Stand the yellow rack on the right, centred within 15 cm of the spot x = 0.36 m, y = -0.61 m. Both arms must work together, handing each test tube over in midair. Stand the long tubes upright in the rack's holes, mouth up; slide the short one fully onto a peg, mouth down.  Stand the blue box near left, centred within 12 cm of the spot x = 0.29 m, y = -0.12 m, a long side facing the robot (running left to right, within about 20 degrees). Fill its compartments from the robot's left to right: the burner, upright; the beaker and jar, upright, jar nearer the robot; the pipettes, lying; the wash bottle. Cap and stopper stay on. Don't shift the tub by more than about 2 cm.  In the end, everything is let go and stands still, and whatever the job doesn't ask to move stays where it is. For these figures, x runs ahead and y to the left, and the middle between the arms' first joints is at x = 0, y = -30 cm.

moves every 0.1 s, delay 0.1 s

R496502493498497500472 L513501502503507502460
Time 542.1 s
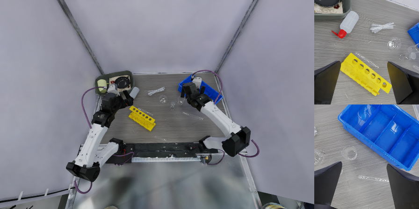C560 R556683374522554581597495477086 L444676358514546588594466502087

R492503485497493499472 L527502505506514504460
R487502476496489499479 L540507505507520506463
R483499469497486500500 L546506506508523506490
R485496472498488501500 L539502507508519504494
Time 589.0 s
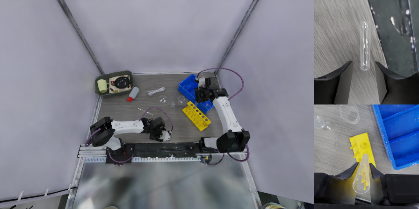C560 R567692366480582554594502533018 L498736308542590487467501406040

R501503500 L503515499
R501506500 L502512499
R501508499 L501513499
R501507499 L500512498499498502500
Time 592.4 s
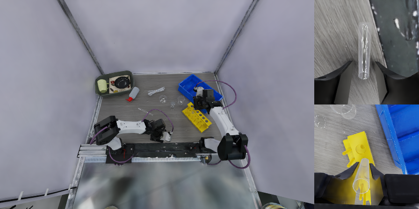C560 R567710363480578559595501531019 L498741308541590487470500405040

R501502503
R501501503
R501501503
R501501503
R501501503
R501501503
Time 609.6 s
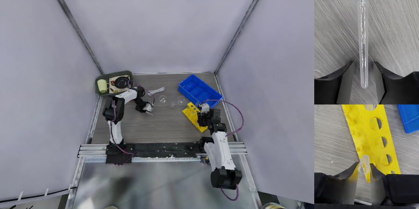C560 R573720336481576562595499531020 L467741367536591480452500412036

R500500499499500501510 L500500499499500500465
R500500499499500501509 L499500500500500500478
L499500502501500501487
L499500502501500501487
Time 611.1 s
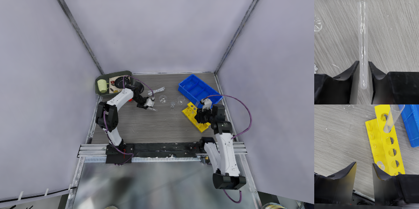C560 R563699336463565567592512538030 L478717362558580487465511407015

R468452502514493516500 L529431497509491480490
R469449504515494517500 L530431500509491478490
R467446504517494518500 L534432506509490477490
R459437503521491520500 L542423510511489474490
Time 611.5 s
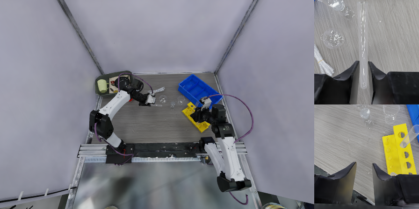C560 R553689335449551569586522547030 L487699359573568497475521405015

R469445503518494517500 L533434510511492478490
R472443505518496518500 L535435504513491477490
R472440505519497519500 L537438500514489476490
R471442503519495518500 L538446487513490477490
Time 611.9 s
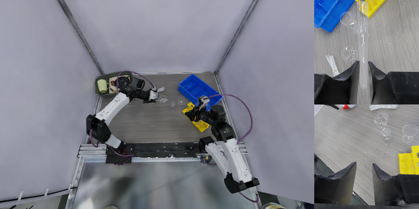C560 R543678334435534568576528558030 L497686360584553505487530405015

R472447500517495517500 L534450481513491480490
R481457503513498514500 L525456486513491483490
R486465503511499512500 L518462492511490485490
R490473503508500509500 L511468500510490488490
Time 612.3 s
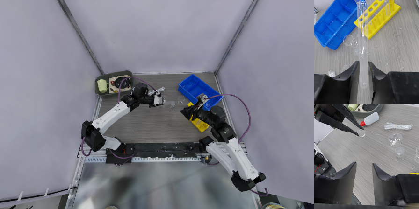C560 R534667333426517565566530568030 L509679349591540507491536407015

R493480504506501507500 L507472501509491490490
R494486504505501505500 L505472502509492491490
R494488504504501504500 L504473500509493492490
R495491504503501504500 L502473500509493493490
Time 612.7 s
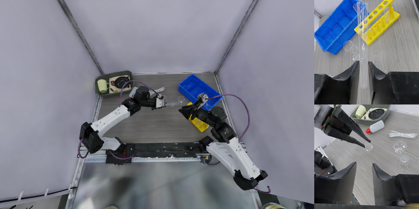C560 R532662332423510563563530572030 L512678345593536508494537407015

R495493504503501503500 L501474501508493493490
R496494505502501503500 L500475502508493493490
R496494504502501503500 L500476502508494493490
R496494504502501503500 L501476502508494493490
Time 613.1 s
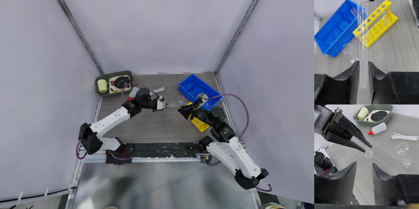C560 R530661332422508562561531573030 L514678343593535508494538408015

R497495504502501503500 L500475504508494493490
R498495504502502502500 L499475506508493493490
R499496505502502502500 L497475508508493494490
R500496504502502502500 L496475509507493494490
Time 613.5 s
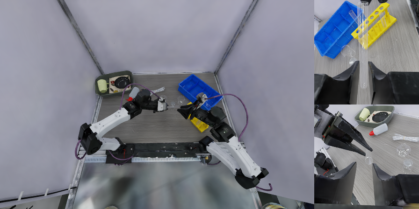C560 R530661331421507561560531574030 L515678341594534508494538408015

R500496504502502502500 L496475509507493494490
R500497504502502502500 L496475509507493494490
R500497504501502501500 L497477508507494494490
R500497503 L498483507505496495490
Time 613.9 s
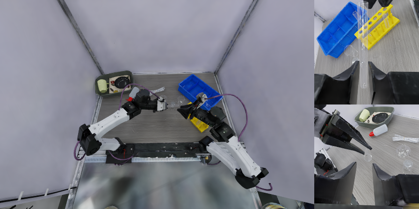C560 R529661332422506562560531573030 L514675342594532512497541409015

R500497502 L500493505503497498490
R500498501 L501501503
R500498500 L501505502
R500498499 L501505500
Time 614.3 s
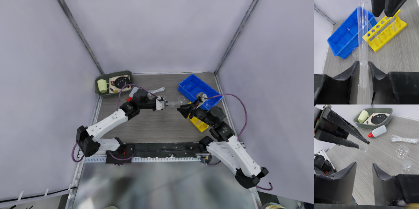C560 R529660333422506563561531573030 L514670343595528516502545411015

R500498499 L501505499
R500498499 L501505499
R500498499 L501505499
R500498499 L501504499
R500498499 L501504499
R500498499 L501504499
R501498499 L500503499
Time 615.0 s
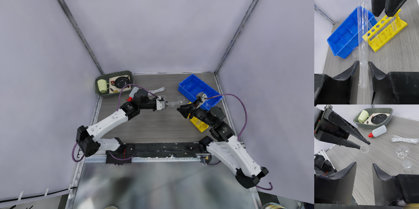C560 R529660333422506563561531573030 L514671343595528516502545411015

R501498500
R501498500
hold
hold
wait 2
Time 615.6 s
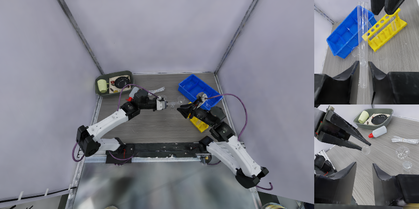C560 R529660333422505563561531573030 L514671343595528516502545411015

hold
hold
R494499507501500501515
R489496514502501502515
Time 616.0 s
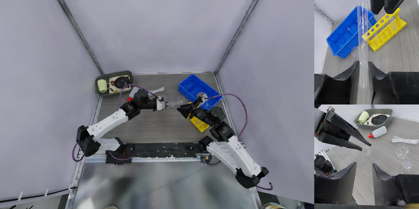C560 R529660333422505563561531573032 L514671343595528516502545411015

R487494519503501502512
R488492518504502503500
R490491514504502503500
R491491509504501503500
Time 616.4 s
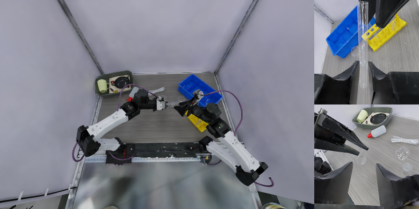C560 R526661337423507563562531572045 L514672343594529516502544410015

R492493507503501503500
R492495507502501502500
R492496506
R492496506502501502500
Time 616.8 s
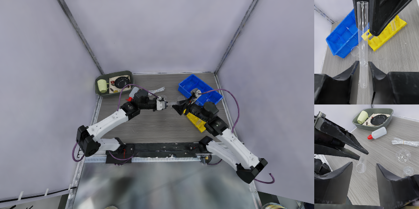C560 R523661339422507562561531573045 L514672343594529516502544410015

R493495506502501502500
R496494505502501502500
R498493503502501502500
R500491501503501502500
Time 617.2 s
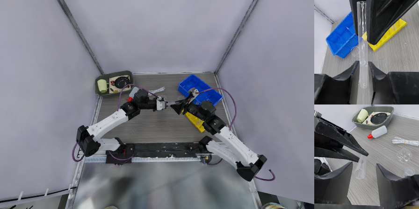C560 R521663341422509562561532572045 L514672343594529516502544410015

R500490500503501503500
R500490500503501503500
R500491500503501503500
R500492500503501502500
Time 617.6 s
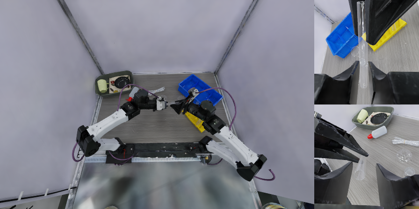C560 R521662341422508562561532572045 L514672343594529516502544410015

R501493500502501502500
R501496500
R501498500
hold
